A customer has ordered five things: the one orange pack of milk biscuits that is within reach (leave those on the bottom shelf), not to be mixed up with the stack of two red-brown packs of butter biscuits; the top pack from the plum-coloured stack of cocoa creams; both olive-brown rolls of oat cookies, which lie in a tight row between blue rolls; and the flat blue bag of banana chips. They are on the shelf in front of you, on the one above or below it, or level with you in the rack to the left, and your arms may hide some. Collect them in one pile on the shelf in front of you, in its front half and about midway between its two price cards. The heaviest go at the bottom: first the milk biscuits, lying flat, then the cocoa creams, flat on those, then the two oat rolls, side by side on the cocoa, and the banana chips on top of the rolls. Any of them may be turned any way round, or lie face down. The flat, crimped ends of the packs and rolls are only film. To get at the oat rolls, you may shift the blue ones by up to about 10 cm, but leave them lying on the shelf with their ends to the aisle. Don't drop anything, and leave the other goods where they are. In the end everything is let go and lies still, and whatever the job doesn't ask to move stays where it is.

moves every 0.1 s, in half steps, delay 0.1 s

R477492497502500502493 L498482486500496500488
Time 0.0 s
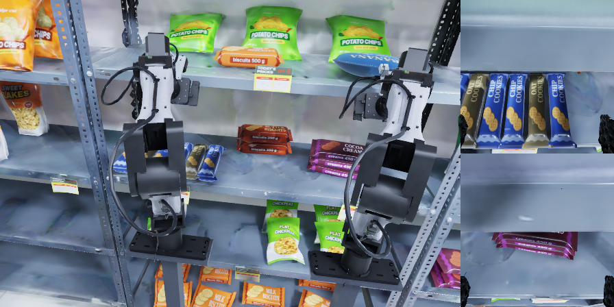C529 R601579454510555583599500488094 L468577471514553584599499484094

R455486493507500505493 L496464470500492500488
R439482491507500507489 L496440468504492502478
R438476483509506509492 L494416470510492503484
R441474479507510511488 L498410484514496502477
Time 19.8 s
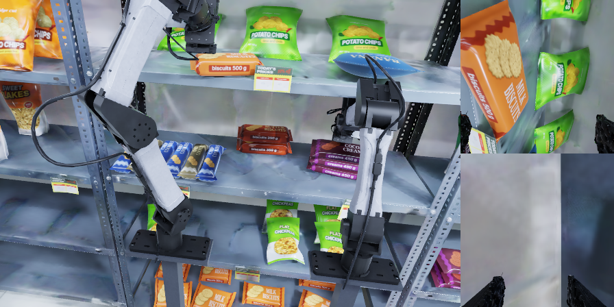C529 R612627527520553582487585449045 L488529458512538592504408538089

R500528486490500499500 L502508500
R500528486490500499500 L502506498
R502528486490500499500 L502504498
R502528486490500501500
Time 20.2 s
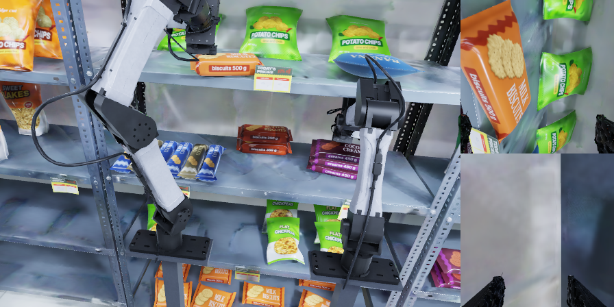C529 R612627527520553582487585449045 L489530459511539591504408539089

R499528478488500501500 L496522500506504499500
R496530468484500502500 L494542503512508499500
R493530459482500502500 L493550505519512494500
R492532451480500502500 L492520503532516484500
R489534441478500503500 L499506506540518481500
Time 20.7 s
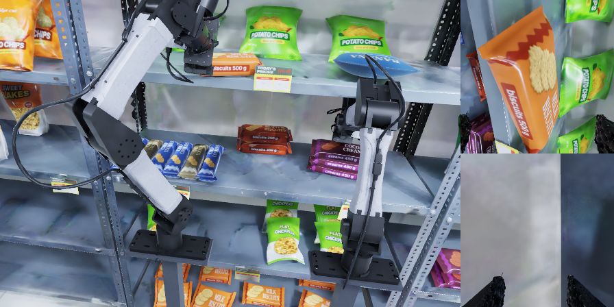C529 R612627527520553582487585448045 L486544459510542590510409541089

R486536437478500503500 L509506511540520483500
R482536436478500503500 L514506512541522485500
R480536436478500503500 L516506514541524485500
R485520456488500501500 L515504510541524485500
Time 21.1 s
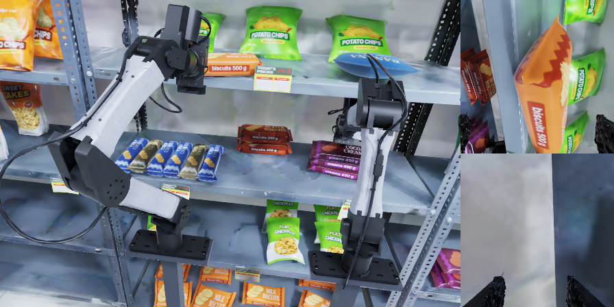C529 R612627523521555581486584447045 L483553460515530594507405529089

R487502475498498498500 L515498504543526487500
R491484493508498497500 L520476500537524490500
R493468505516498496500 L522460497531520492500
R492450503527498493500 L529446507525516493500
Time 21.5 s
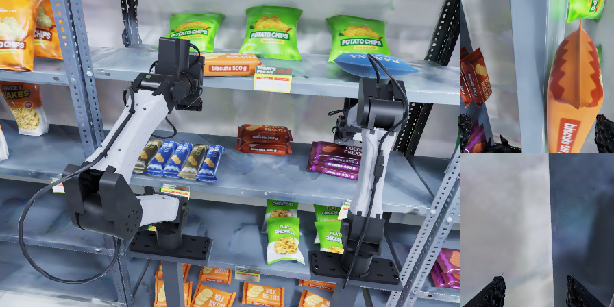C529 R612627521521554581486584447044 L481561462521520596504402519089

R492434501537498490500 L524454517521512493500
R491418491547498486500 L521466526516508496500
R488404481552498484500 L522476536512508497500
R484400468550500484500 L523480540508506497500
